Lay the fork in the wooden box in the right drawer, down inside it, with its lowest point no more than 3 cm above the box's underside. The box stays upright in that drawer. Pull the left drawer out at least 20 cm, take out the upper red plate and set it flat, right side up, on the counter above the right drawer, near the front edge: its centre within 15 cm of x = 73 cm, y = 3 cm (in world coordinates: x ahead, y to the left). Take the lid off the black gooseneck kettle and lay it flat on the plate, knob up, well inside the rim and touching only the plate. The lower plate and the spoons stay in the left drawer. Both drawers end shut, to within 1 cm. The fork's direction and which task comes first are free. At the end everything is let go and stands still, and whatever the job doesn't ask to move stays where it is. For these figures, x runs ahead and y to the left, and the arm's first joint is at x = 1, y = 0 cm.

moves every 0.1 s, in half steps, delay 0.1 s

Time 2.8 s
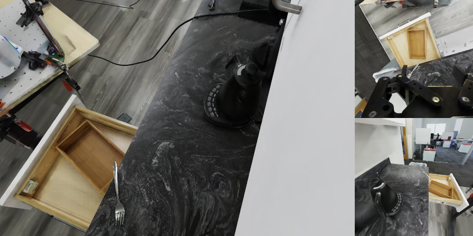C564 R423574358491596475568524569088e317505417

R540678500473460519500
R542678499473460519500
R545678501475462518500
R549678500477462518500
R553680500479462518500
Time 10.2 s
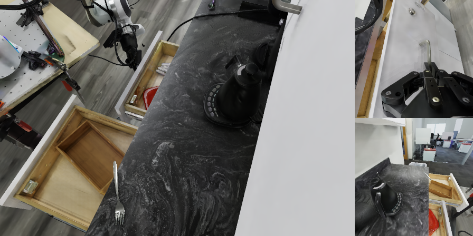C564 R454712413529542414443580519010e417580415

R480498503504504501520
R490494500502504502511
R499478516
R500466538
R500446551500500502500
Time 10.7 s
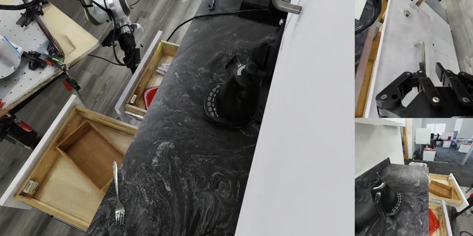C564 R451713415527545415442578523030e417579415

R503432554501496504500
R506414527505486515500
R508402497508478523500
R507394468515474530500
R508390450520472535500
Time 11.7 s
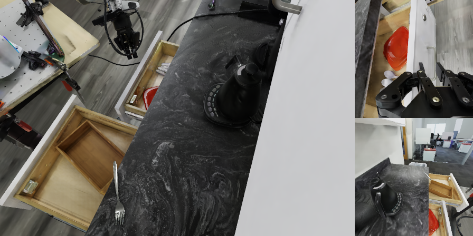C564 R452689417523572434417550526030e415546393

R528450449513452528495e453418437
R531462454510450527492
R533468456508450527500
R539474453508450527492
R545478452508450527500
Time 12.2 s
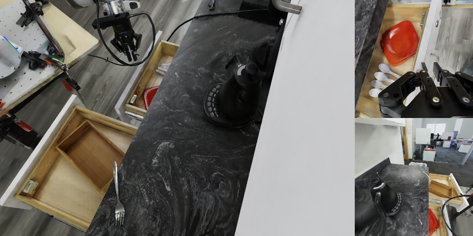C564 R454684409520584449404528508020e408534379

R549482450508450527493
R548486448508452527500
R548488448508452527494
R549492450508452527500
R549494452509454529493
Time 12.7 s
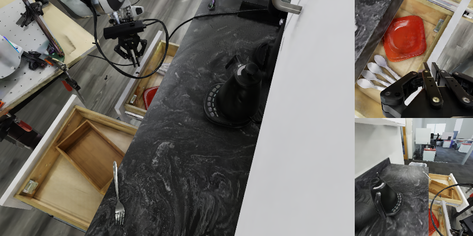C564 R459683401516591461402510483011e404531369

R549498454509456529500
R548504460511456529493
R547512464511456531500
R545528464513456532495
R543542467516456534500
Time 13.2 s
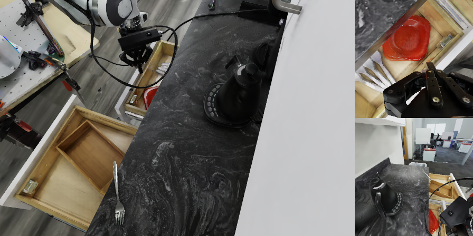C564 R463683392507595470409493458002e402532361

R538568472516460534500
R534588472515464532500
R527584479512472526500
R517586483510474525500
R512586484508474525500
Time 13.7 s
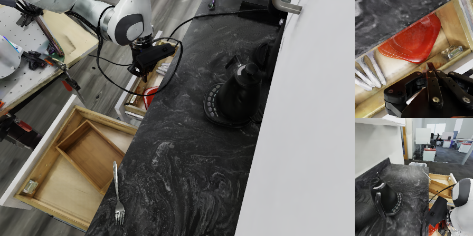C564 R466692388494598480423483439000e405543353

R498566490503480520500
R487550496500486514500
R476530500497492509500
R469516499497494505500
R452508504495488505500
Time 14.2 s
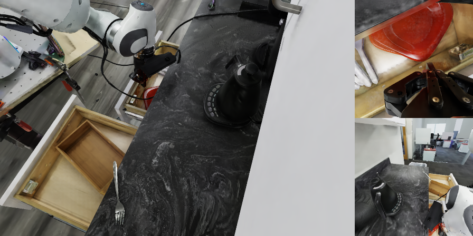C564 R463702390487598485429480433000e408551350

R427506512495484505500e499474520
R402506522493482505500e498466523
R385504527493480505500
R388504524493482505500
R388504524495482505500
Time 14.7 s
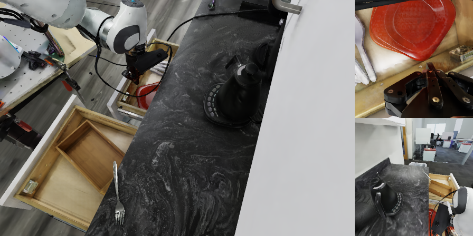C564 R453702394487598483434479428000e407549351

R392502522494482503500
R409500515494482501500
R411500514494482501500
R411498512492482501500
R436498504492484499500
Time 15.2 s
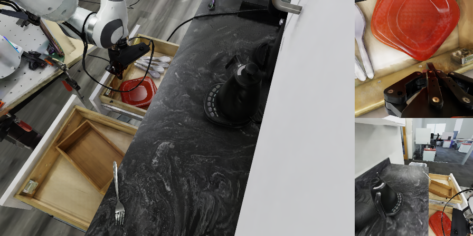C564 R435703401485597482441477423000e407546353

R443498501492486499500
R451498498494486499500
R488482490493488497500
R520466485495490497500e490458524
R561460486493486495514
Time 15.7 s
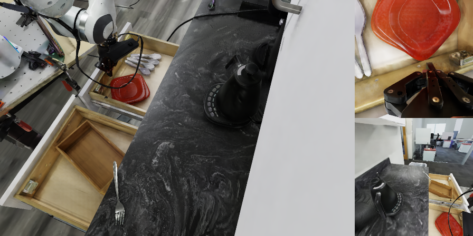C564 R425702405484597481446475420000e407544356

R590456493493482497510
R591464497493480497508
R598484504490472500518
R599502508488466502518
R595512513488466502520
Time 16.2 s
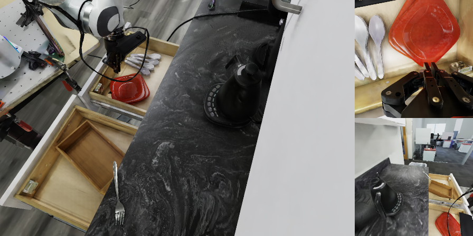C564 R436697406487597479452475416014e407540359

R588524518488468504527
R578530516491472506518
R567532511491474506516
R558532505493478505508
R546526499493484505500
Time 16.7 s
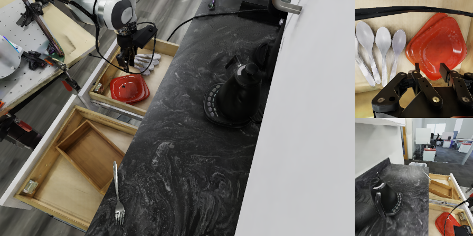C564 R447698410491596474466472410046e411545364

R536528494492488503500
R529528489492492503500
R526530488492492503500
R526532488492494501500
R526532488492494501500
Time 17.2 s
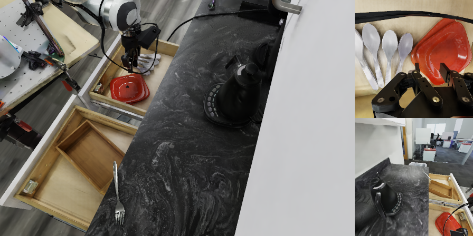C564 R450701411490596474469472409046e413549365

R526532488492494501500
R526526488492492499500
R524520486492492499500
R524516486492492499500
R524512484494492499500
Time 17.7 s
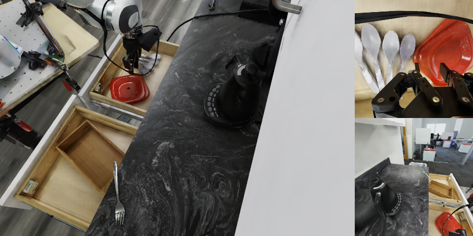C564 R450704412489596474469472409046e414551366

R526512484492492499500
R524512484492492499500
R520510487494492499500
R515508493496494499500
R508506497
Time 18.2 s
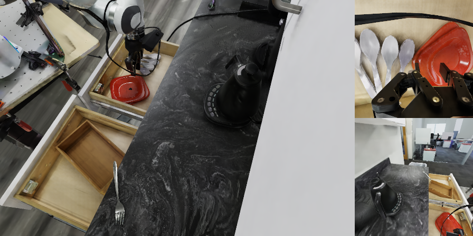C564 R453705410490595471472470409046e415552367

R504502497
hold
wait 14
R490508502504502499500
R484518503506502499500
R479530505510502496500
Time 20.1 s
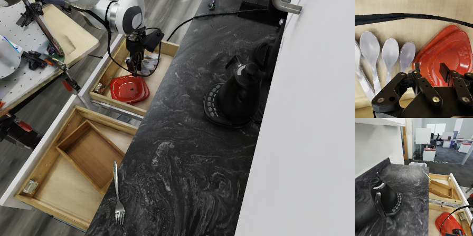C564 R453706410491595470473469409046e415554367

R475538508512502496500
R477538510512502498500
R482536511510504498500
R490532514508504499500
R494528513506504499500
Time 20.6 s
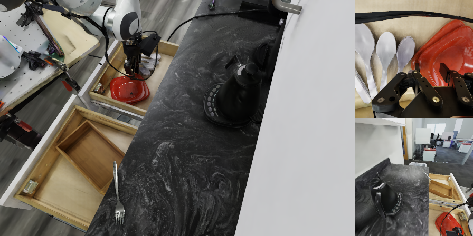C564 R450710409492596473474471408046e415555366

R498524512506504499500
R500522512506504499500
R501520504504504497500
R500518498502504498500
R499518494500504500500
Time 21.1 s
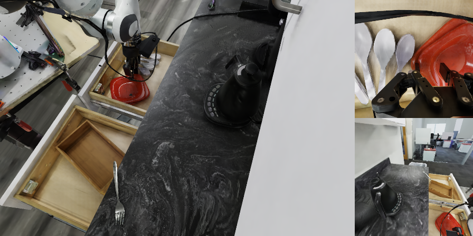C564 R449712408492596473474471408046e416556365

R496516490498504500500
R494514491494504501500
R494510487488504504500
R493508485481504505500
R493506485477504506500
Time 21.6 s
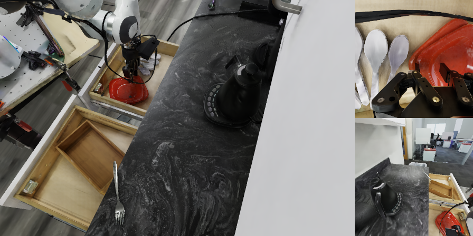C564 R449712406491595470474469409046e416556366

R491502483469504509500
R487498484464506514500
R485494484460506515500
R483492483456508517500
R481492483456508517500
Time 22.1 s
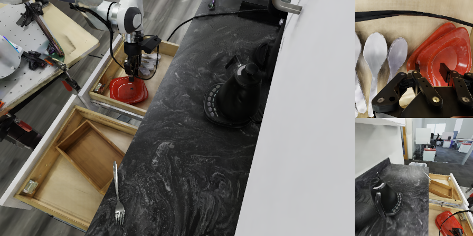C564 R450710405489588454476453415046e418557374

R481494483456508517500
R481496485458506519500
R487500492460506517500
R492500499462506516500
R492500503462506516500
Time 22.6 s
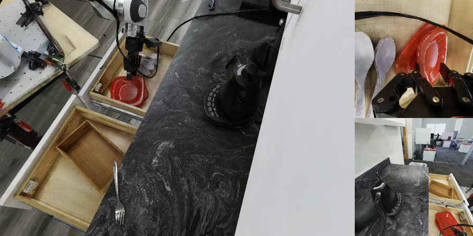C564 R448705401483572432479430432046e420561386

R492502501466506518500
R491504497470506517500
R490508500480506513500
R490512502489506510500
R491512506495506509500
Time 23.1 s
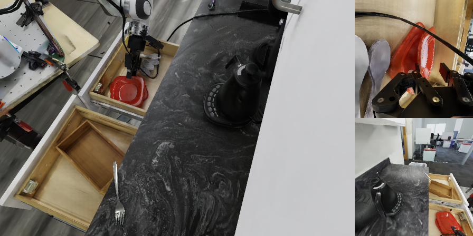C564 R448703400479557420483418446046e420568396

R489510506497506507500
R489510506497506507500
R487510508497504507500
R491510508499502506500
R493508505
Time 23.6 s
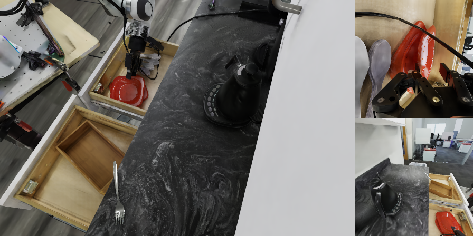C564 R447704400476555420483417447046e421570397

R496504503
hold
hold
hold
hold
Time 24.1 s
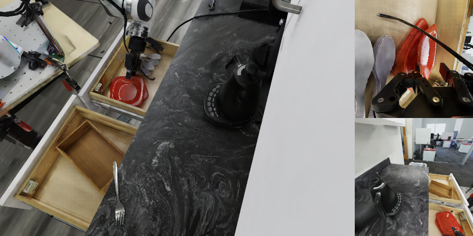C564 R447705401475554420485416448046e421572398

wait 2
R497498492
R495498485
R495498485500500500480
R496498488500500500480
R495498493502500500483
R495498495502500500493
R495498497
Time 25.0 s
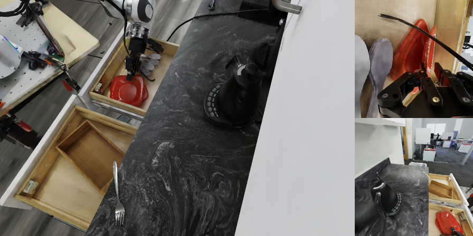C564 R447705399475554419484416449025e421572398

R495498497
R495498497
R495496497
R498496498
hold
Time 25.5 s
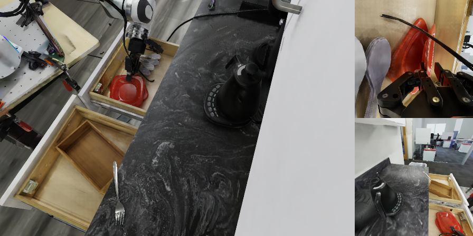C564 R446705398475554419485416449025e421571397

R501498504
R503500504502500498474
R503502504502500498474
R502504502500500498477
R502504500500500498487
